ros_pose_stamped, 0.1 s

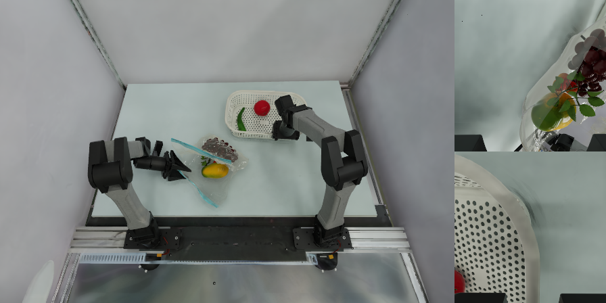R 409 -160 70, 31 -3 -95, -95 7 -31, 10. L 240 193 54, 9 -86 -51, 47 -41 78, 31. Camera -177 1 955, 50 3 -87, 0 -100 -3
right_pose: {position: {x: 0.4088, y: -0.1599, z: 0.0698}, orientation: {x: -0.670, y: 0.726, z: -0.119, w: 0.104}}
right_gripper: {position: 0.0097}
left_pose: {position: {x: 0.2401, y: 0.1932, z: 0.0536}, orientation: {x: 0.836, y: 0.235, z: -0.082, w: 0.489}}
left_gripper: {position: 0.0307}

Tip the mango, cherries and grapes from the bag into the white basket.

right_pose: {position: {x: 0.4086, y: -0.1599, z: 0.0698}, orientation: {x: -0.670, y: 0.725, z: -0.119, w: 0.104}}
right_gripper: {position: 0.0000}
left_gripper: {position: 0.0000}
